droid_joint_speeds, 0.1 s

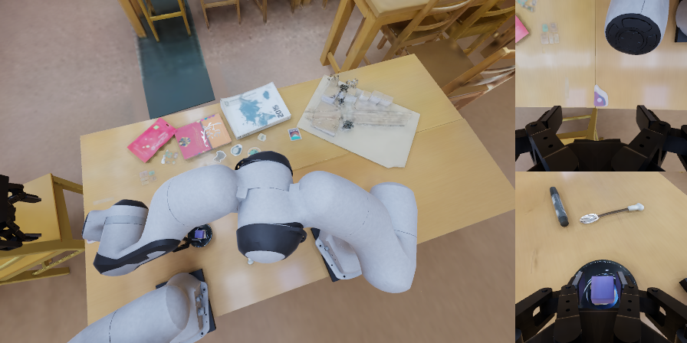R joints 55 55 20 -73 -12 81 145, 185 199 64, -27 -65 -71, -92 39 0, 37. L joints 9 -36 19 -144 11 110 66, 317 497 340, 0 -1 -100, -100 1 0, 85. Camera 89 -1 862, 30 -11 -95, -33 -95 1

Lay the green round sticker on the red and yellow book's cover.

[-0.31, -0.65, -0.01, -0.84, -0.03, 0.41, -0.03, 0.52, 0.00, 0.00, 0.00, 0.00, 0.00, 0.00, 0.00, 0.00]
